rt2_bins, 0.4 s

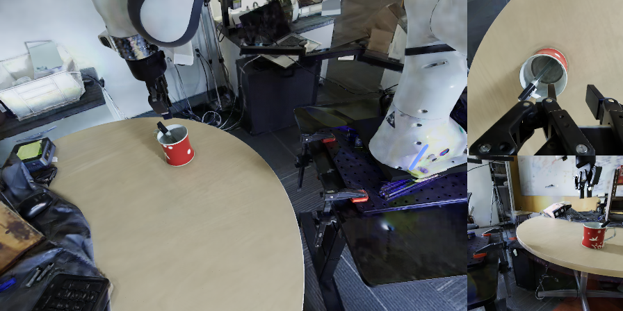R 570 -121 211, -2 -16 -99, -5 99 -15, 39. Camera 420 447 579, 0 -71 -71, -99 10 -11

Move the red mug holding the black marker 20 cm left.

0 131 126 98 129 126 124 148
